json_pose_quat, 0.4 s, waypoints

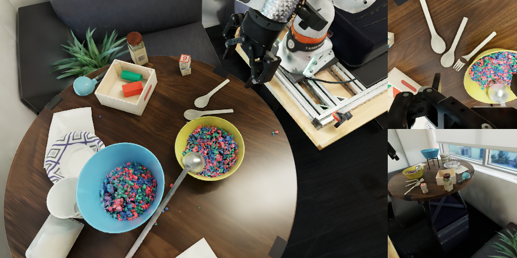R 388 135 197, 24 -5 -97, 0 100 -5, 88. Camera 654 431 676, -21 -40 -89, -88 47 -1
{"arm": {"position": [0.388, 0.135, 0.197], "rotation": [0.123, -0.004, 0.992, -0.026], "gripper": 0.088}}

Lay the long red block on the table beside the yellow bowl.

{"arm": {"position": [0.422, 0.105, 0.189], "rotation": [0.110, 0.005, 0.994, -0.024], "gripper": 0.045}}
